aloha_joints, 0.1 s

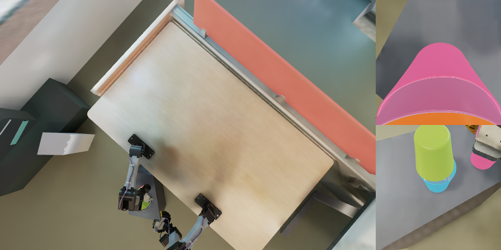R joints 169 142 50 30 38 47, -349 -140 -146, -25 67 -70, 93 37 2, 84. L joints -145 167 88 -10 -1 -51, -318 87 -289, -1 -2 -100, -100 7 1, 73. Camera 280 123 1300, 4 3 -100, 66 -75 0
[-2.536, 2.911, 1.531, -0.168, -0.009, -0.894, 0.78, 2.955, 2.472, 0.866, 0.530, 0.661, 0.821, 0.90]

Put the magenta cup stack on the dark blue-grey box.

[-2.543, 2.999, 1.559, -0.142, -0.005, -0.900, 0.73, 2.955, 2.472, 0.866, 0.530, 0.661, 0.821, 0.90]
